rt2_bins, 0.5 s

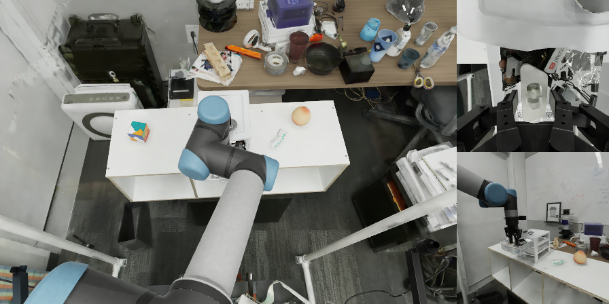R 557 -52 447, 0 0 -100, 5 -100 0, 42. Camera 158 -86 1303, 45 0 -89, -1 -100 0

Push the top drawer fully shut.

0 128 128 148 128 128 128 128
